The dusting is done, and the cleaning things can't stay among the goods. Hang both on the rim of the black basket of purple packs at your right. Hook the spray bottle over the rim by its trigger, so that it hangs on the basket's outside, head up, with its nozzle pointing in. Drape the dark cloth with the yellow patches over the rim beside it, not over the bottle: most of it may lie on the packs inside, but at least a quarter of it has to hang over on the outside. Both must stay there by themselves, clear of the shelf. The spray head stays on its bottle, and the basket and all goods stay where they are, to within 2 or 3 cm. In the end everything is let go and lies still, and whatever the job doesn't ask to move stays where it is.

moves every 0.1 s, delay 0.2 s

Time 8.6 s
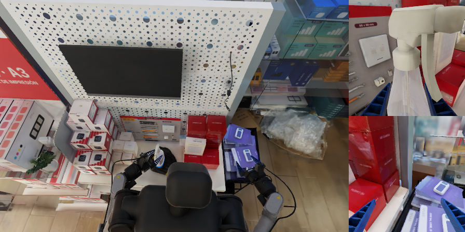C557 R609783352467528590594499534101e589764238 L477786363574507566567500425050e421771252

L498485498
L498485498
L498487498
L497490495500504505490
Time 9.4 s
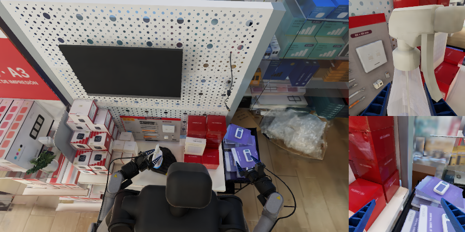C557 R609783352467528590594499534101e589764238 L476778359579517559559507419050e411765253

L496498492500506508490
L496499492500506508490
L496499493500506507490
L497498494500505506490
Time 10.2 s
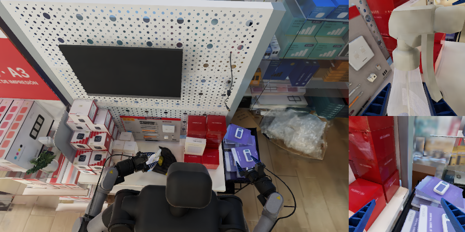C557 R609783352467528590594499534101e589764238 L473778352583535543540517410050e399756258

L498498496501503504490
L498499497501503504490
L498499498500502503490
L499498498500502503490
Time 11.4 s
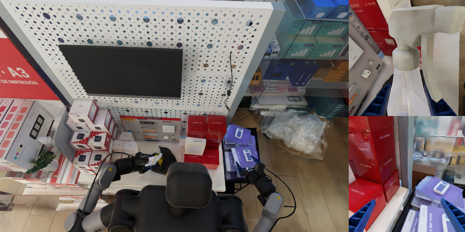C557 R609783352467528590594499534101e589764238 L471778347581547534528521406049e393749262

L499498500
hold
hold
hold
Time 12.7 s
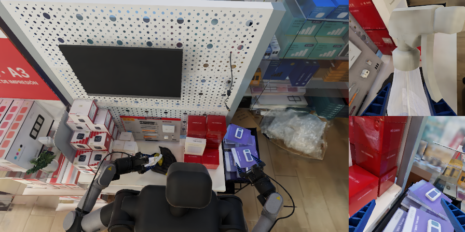C557 R608783352467529590580457543101e588766239 L470778346581549533525522406049e392748263

R500499500518486456500
R492494496514486470500
R484490492508487484500
R481488491506486488500
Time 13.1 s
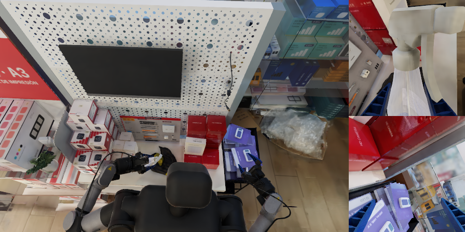C557 R607783351465529589530413539101e586767241 L470778346581549533525522406049e392748263

R481488489505486488500
R481489489505486487500e515487491
R481489489505486487500e517484489
R480491488504485487500
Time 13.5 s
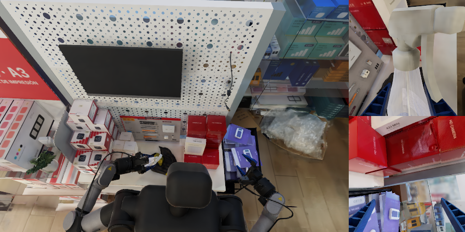C557 R599777348453529584506407535101e589765240 L470778346581549533525522406049e392748263

R479490488505485487500
R480489490505486488500
R480489490505486488500e519480492
R480489491506485487500e523476491
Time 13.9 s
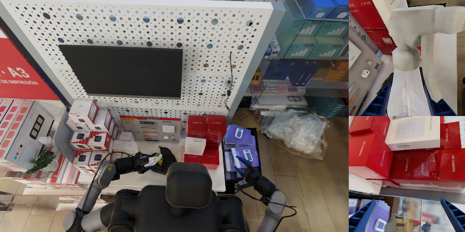C557 R589772343441533574479406526101e595759237 L470778346581549533525522406049e392748263

R479494489504485487500
R479492491505486487500
R479491492505486487500e518481500
R479491494505485487500e522476501
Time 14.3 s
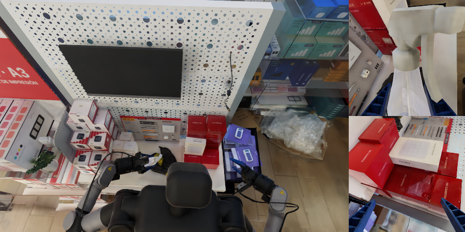C557 R581769340434540563458410513101e602752236 L470778346581549533525522406049e392748263

R479493493505485487500
R478492494507485488500
R478491495509485489500e513486505
R478491496510486490500e514484505
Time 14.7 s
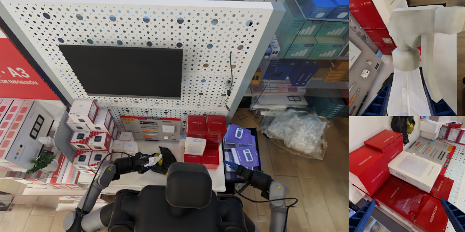C557 R573766338430547554443418498101e608747237 L470778346581549533525522406049e392748263

R478493495509486490500
R477493496510485490500
R477492498511485490500
R477492498510485491500e513486514
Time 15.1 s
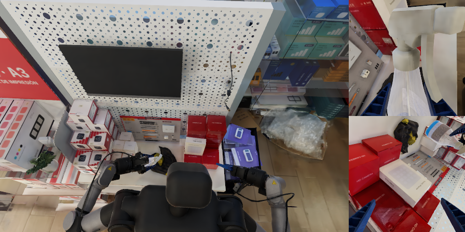C557 R564762337427551545434431471101e613742241 L470778346581549533525522406049e392748263

R477491498510485491500e515483515
R477493498510486490500
R477493500510486490500
R476493501510485490500
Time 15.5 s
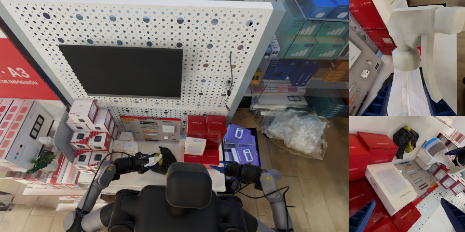C557 R556759336426555539433444451101e618738247 L470778346581549533525522406049e392748263

R476492501511485490500
R476492501511485490500
R476493501511485490500e511480530
R476493501511485490500
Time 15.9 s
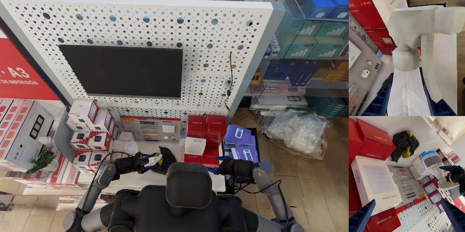C557 R546757337427561532438461431101e622734257 L470778346581549533525522406049e392748263

R477494500510485490500
R477494501511485490500
R477494501511485490500
R476494501511485490500
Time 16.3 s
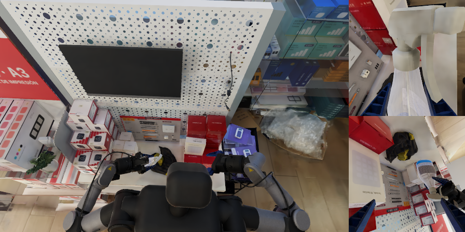C557 R536754338431568525452483414101e625724272 L470778346581549533525522406049e392748263

R476494501511484490500
R474493501511483492495
R472492502510483493495
R470492502510483493493
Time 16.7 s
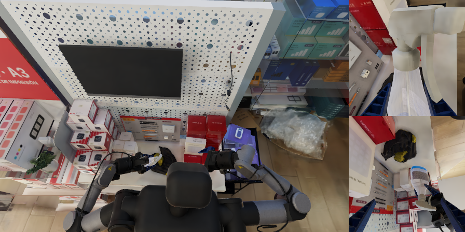C557 R528753338435573521468499405100e624718286 L470778346581549533525522406049e392748263

R469491503510482494495
R469491502510482494493
R470493502510483494495
R470493501510483494493
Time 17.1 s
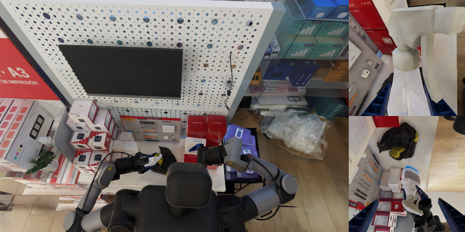C557 R517751340438577515493513401091e616718304 L470778346581549533525522406049e392748263

R470494502509483494495e470483535
R469494502509482494494e470476532
R471495502509483493500
R471495501509483493494
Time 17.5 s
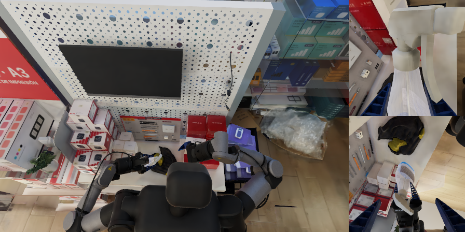C557 R505749341442581510518525405083e604716319 L470778346581549533525522406049e392748263

R470495501510483493495
R471495502509483494493e466474519
R471496501509483494495e467470515
R475501503510485493494
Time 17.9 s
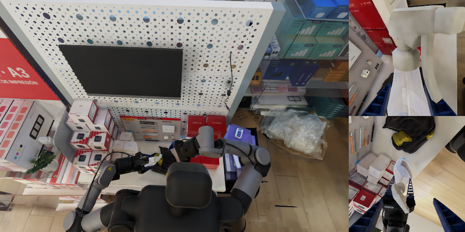C557 R493747341448585507544533416076e591710329 L470778346581549533525522406049e392748263

R478504501508486495500
R485504501505490496500
R490506501504493498500e492484501
R492508501504493499500e498483499
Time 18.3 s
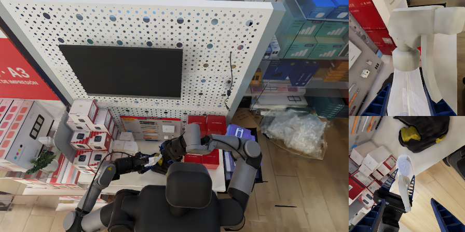C557 R485748343454588507561537430070e581703333 L470778346581549533525522406049e392748263

R497508503504495499500
R496506501502496499500
R496505500502496500500
R496505500501497500500e498494500
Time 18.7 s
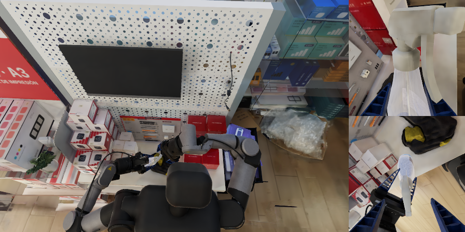C557 R483751343454589507567540437070e579700334 L470778346581549533525522406049e392748263

R497505500501497500500e499493499
R498504502502497499500
R498504502502498499500
R498503500
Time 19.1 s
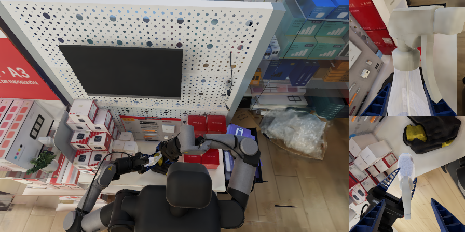C557 R481753343454589507570541441070e578699334 L470778346581549533525522406049e392748263

hold
hold
hold
R496505500500500500488
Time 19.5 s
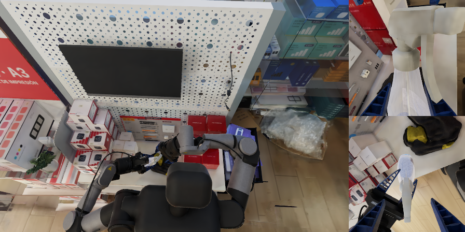C557 R481754343454589507570541442070e577699334 L470778346581549533525522406049e392748263

R494509501500500500488
R495510501500500500493
R498507500
R498506500500500500486
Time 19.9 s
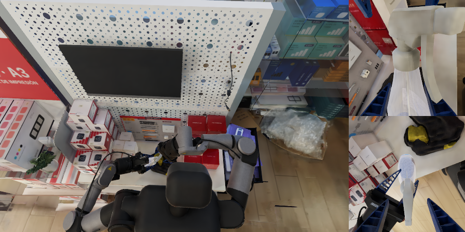C557 R479756344454589508570541442059e576700334 L470778346581549533525522406049e392748263

R497506500500500500486
R497506500499500500492
R498506500
R498506500
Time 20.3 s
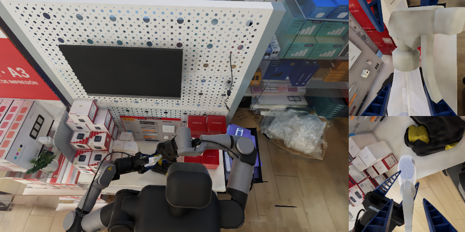C557 R478758344454589508570541442045e575701335 L470778346581549533525522406049e392748263

R498506500
R498504501
R499502501500501500460
R500501500500501500460
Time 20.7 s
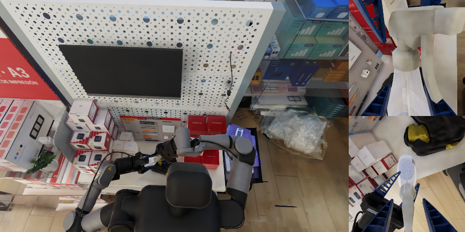C557 R477760344454589507571541442045e574702335 L470778346581549533525522406049e392748263

R500501499500500500469
R500501500500500500485
R500501500500500500485
R500501500500500500485
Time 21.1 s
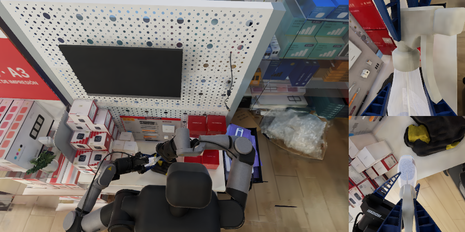C557 R477760344454588508570541442016e574702335 L470778347581549533525522406049e392748263

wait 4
L501500499500500500528
L501500499500500500528
L500500500500500500524
R499498500 L499501500499499500505
R499498500
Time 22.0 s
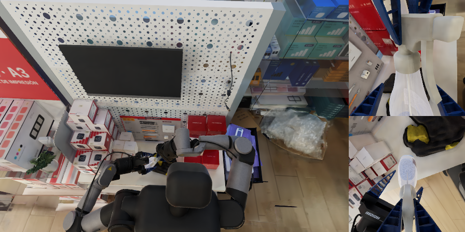C557 R477761344455589508570541442016e574702335 L471778346581549533525523406076e392748263

R500498500
hold
L494498498
L489497495
L487497494
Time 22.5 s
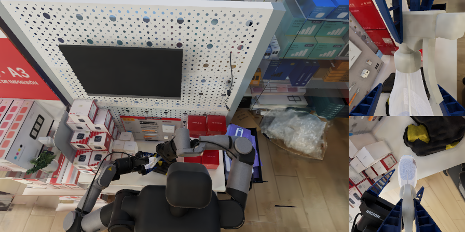C557 R477760344454589508570541442016e574702335 L470777346581549533525522406076e392748262

L487497494
L486496494
L486497494
L486497495
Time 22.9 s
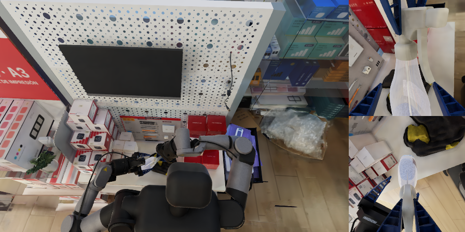C557 R477760344454589508570541442016e574702335 L464776344581549533525522406076e392746259

L487497495
L492497496
L493498496
L492497496
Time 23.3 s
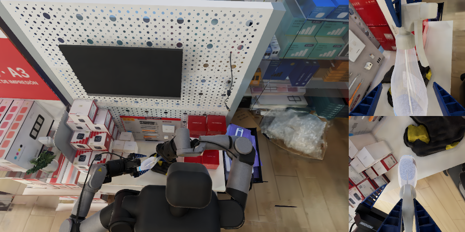C557 R477760344454589508570541442016e574702335 L459774342581549533525522406076e392745256

L490497496
L491498496
L492498497
L493498497
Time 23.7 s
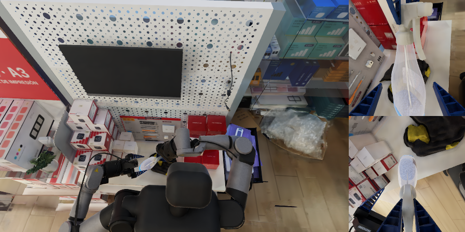C557 R477760344454589508570541442016e574702335 L456773341581549533525522406076e392744254

L494498497
L495499497
L495499498
L495499498
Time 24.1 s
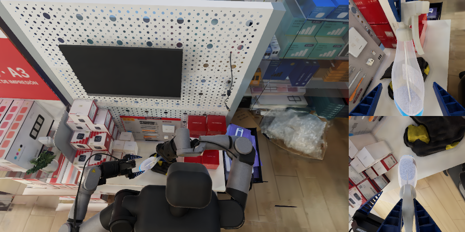C557 R477760344454589508570541442016e574702335 L454773340581549533525522406076e392743253

L496499498
L496499498e497493498
L496499498e496492498
L496499498
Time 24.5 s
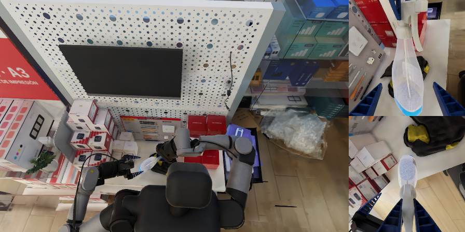C557 R477760344454589508570541442016e574702335 L452772339581549533525522406076e392742252

L497499498
L496499498
L496499498
L496499499
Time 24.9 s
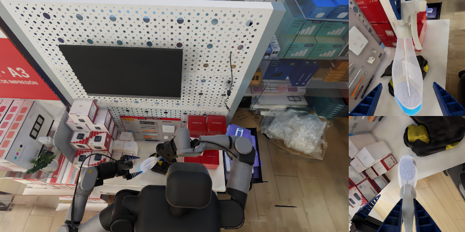C557 R477760344454589508570541442016e574702335 L451772338581549533525522406076e391741251

L497499498
L497499498e497492498
L497499498e496491498
L498500499
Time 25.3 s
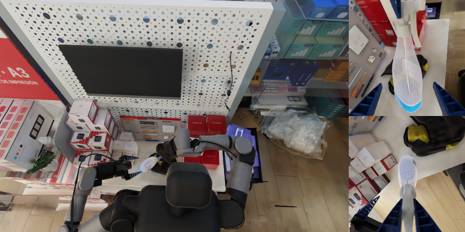C557 R477760344454589508570541442016e574702335 L449771338581549533525522406076e391739250

hold
hold
hold
R511497497496507500490
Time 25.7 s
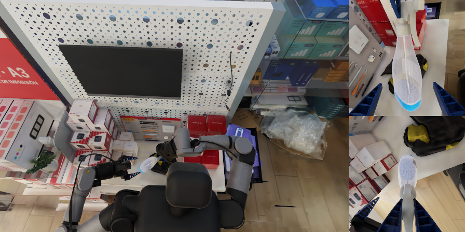C557 R478760344454589508569541440016e577701334 L449771337581549533525522406076e390738250

R523494493492514500490
R529494493491517499490
R529495492491517499490
R529496492491516500490
R530496493491516500490
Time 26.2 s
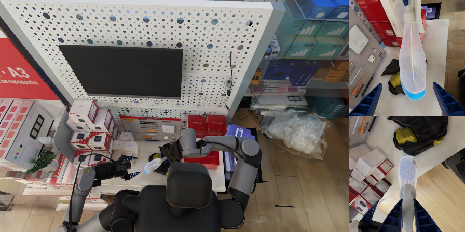C557 R488757340456590507552532421016e585699331 L449771337581549533525522406076e390738250

R530497494490517500490
R529497493490517500490
R530498493491517499490
R530498494491517499490
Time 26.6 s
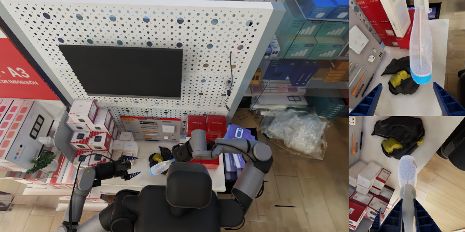C557 R500756337457590505530520407016e595698325 L449771338581549533525522406076e390738250

R533499494493517498490
R536500493495517497490
R526500495497511497490
R526501496498511497490
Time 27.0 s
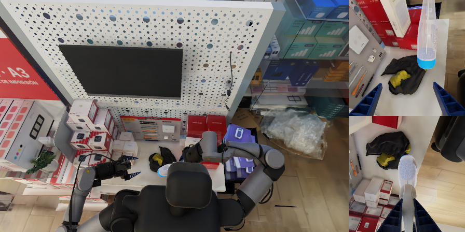C557 R511755334460591506510511401016e604695318 L449771338581549533525522406076e390738250

R532501494497514496490
R528501495497511496490
R527502496497511496490
R532503495497514496490
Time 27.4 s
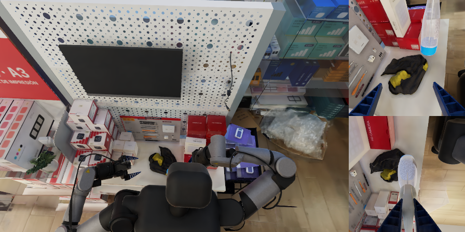C557 R523755331466594509492507401016e611692309 L449771338581549533525522406076e390738250

R528503496497512497490
R528503496497512497490
R533504495497514496490
R528504496497511496490
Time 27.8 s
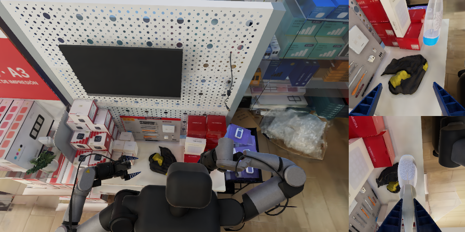C557 R535755329472595511474503403016e616690300 L449771338581549533525522406076e390738250

R528504496497512496490
R533504495496515496490
R529504495497512497490
R528505496497512497490
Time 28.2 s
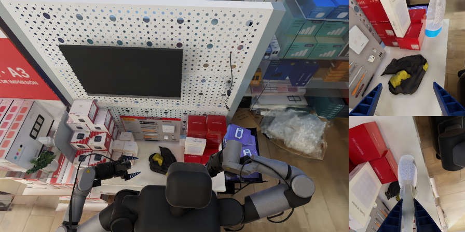C557 R546756327478597511459502409016e620688291 L449771338581549533525522406076e390738250

R533505495496514496490
R528504495496512496490
R528504495496512497490
R533505494496515496490
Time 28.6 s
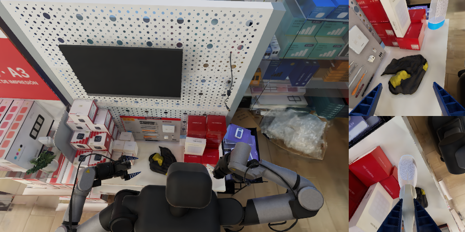C557 R557757325485598511444500417016e622687281 L449771338581549533525522406076e390738250

R529504495497512496490
R529504495497512497490
R534505495496515496490
R529504495496512496490
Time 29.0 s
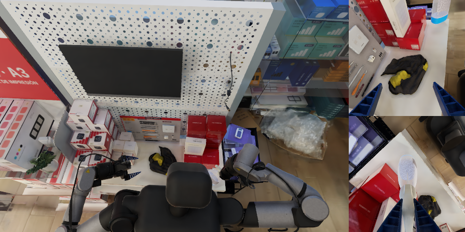C557 R570759323491599509429500430016e623685272 L449771338581549533525522406076e390738250

R528504495497512497490
R533505495496515496490
R529504495496513497490
R528504495497512497490e496491487
